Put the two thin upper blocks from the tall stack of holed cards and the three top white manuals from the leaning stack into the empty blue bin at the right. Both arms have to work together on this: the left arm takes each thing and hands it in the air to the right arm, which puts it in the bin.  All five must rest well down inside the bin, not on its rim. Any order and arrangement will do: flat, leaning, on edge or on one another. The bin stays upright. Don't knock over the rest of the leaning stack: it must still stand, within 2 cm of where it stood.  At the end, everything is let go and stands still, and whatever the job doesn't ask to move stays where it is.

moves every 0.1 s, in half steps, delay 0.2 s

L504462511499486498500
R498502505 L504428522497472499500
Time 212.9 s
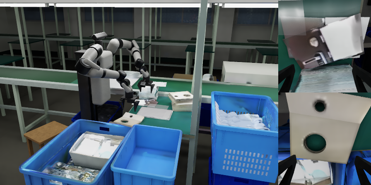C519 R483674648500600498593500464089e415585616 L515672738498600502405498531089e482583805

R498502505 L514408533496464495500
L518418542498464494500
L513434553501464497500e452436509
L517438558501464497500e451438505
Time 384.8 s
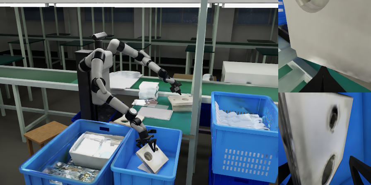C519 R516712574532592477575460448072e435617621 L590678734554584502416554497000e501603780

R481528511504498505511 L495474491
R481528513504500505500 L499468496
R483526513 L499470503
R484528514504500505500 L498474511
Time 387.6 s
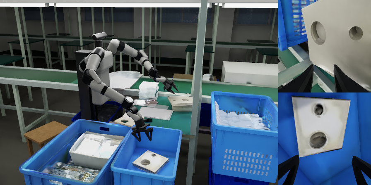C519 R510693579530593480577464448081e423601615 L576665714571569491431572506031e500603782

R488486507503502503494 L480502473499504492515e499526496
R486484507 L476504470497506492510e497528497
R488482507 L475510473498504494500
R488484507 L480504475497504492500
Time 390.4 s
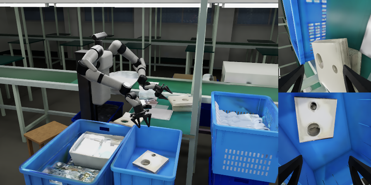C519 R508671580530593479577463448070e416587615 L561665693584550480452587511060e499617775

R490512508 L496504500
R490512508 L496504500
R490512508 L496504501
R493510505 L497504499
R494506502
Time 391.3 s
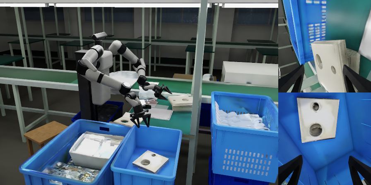C519 R507672580529594480577465447070e416586615 L560666693584550479452587511060e499618775

hold
L499512503
L498524505
L496534506
L495532504
L496530501
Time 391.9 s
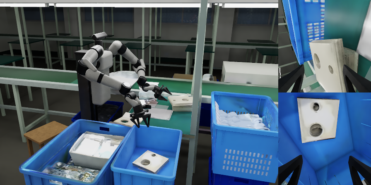C519 R507672581529594480577465447070e416586615 L560669694585550480452587511060e498620775

L498522501
L504522500498500501506e488526502
L510522498498502501506e488528502
L508532499
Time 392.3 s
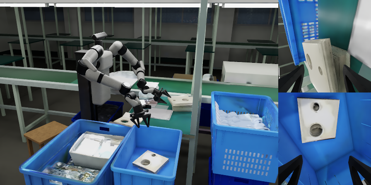C519 R507672581529594480577465447070e416586615 L559674695585549480452587512061e497623775

L515526499
L525514493
L531506491
L524506491
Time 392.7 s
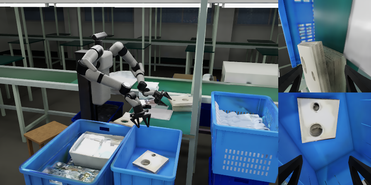C519 R507672581529594480577465447070e416586615 L561679695584550479452587512065e495627774

L524504491
L529504492
L525504493
L525502493
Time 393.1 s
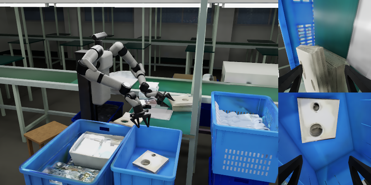C519 R507672581529594480577465447070e416586615 L566681693584550479451587512065e496628772

L526502490
L519498495500500500460
L509494497500500500460
L505494496500500500460
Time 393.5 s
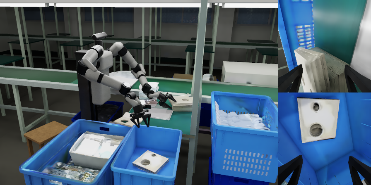C519 R507672581529594480577465447070e416586615 L570683693584550480451586512053e496628770

L502500499499500503467
L501506504500500504472
L499506503500500504472
L497506499500500504472
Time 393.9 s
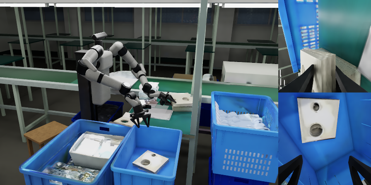C519 R507672581529594480577465447070e416586615 L571680691585548479453588512029e497628769

L500494500
L500482500
L503462501
L506446500
L515434501500498500475
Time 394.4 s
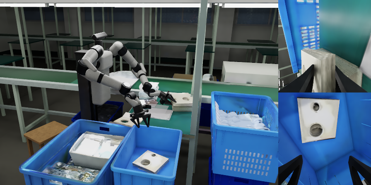C519 R507672581529594480577465447070e416586615 L571677691584550478452587511027e498625770

L520430501502500499477e514464508
L518422502502500499480
L515410501501500497482
L511440500499500498485
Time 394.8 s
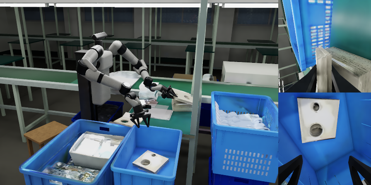C519 R507672581529594480577465447070e416586615 L574664691584550479451586512017e500619771

L512458498500500494485
L506484500500500494485
L506484500
L506482500500500494490
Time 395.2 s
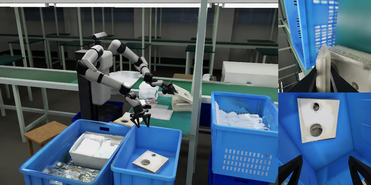C519 R507672581529594480577465447070e416586615 L574659690582553479449585512016e501615772

L506482500500500494490
L507484502
L505488502
L503492501
L502492499
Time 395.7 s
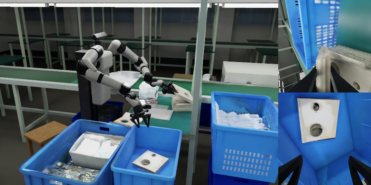C519 R507672581529594480577465447070e416586615 L574658691583552479450586512016e501614772

L501494497
L502496499
hold
hold
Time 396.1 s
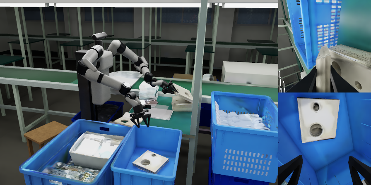C519 R507672581529594480577465447070e416586615 L575657691584551479451586512016e501614772

R503496509501496497500 L494492496496504501490
R509490518502492495500 L488484491492506503490
R510486526504490492500 L484484491492508503490
R512484526505490492500 L480490492493508505490
R509486524505490492500 L481494494494508507490
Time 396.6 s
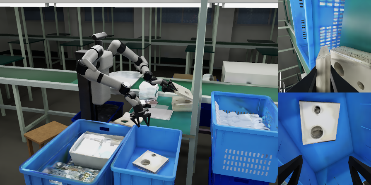C519 R508671584532593483578464449070e415586615 L573653689583549474452587511016e501613774

R510484522504490492500 L483492494494508507490
R510486516502492495500 L486500497496506506490
R511486517502492495495 L486504497496506506490
R510486522504490492495 L483506495494508507490
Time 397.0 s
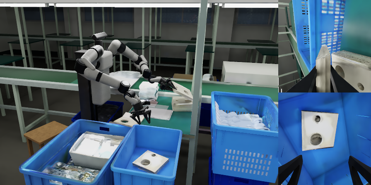C519 R510669588536593488580463453070e413584615 L570650688581549468451587510016e500612777

R513482525505490490500 L483506494492510507490
R511482524504490492500 L483504494492508507490
R511482524504490492500 L483506495494508507490
R514482527503488490500 L481504494494510507490
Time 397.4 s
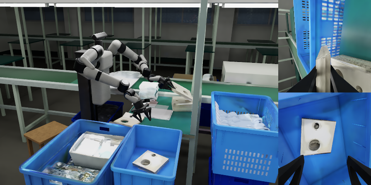C519 R512667593541591493581461456065e412583615 L568649687578549461450586509016e499612780

R508488516502492493500 L486506497496506506490
R508488516504492494500 L489506498496504506490
R509486520504492494500 L485508495494506507490
R512482526504490492500 L483506494492510507490
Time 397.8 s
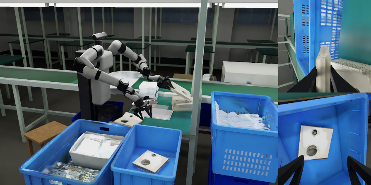C519 R513665597545589497582458460065e411582615 L566648686575549456449585509016e498612783

R514478527505490490500 L483508495492510507490
R513480525505490490500 L483506495492508507490
R513480523503490490500 L483506494494508507490
R510484516502492493500 L487506494495506504490
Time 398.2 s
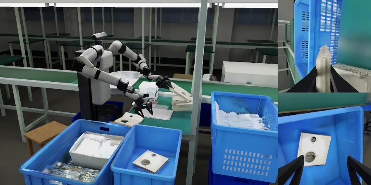C519 R515662602548588503582456464065e411582615 L564647684571549450447585508016e497612785

R511484517504492494495 L488508496493506505490
R511482519504492492495 L485508495494508507490
R513480523504490492500 L481508494494510507490
R513478525503490490500 L483506494492510507490
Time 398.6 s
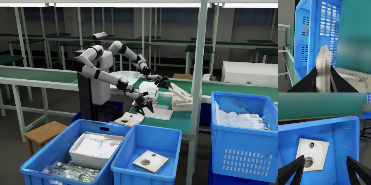C519 R517660607551586508582454467061e410581615 L561647683568548444447584507016e496612787

R515478524505490490500 L483508494492508507490
R515476524505490490500 L483508495492508507490
R512482515502494493500 L485508495494506507490
R513482517502492493500 L486506497496506506490
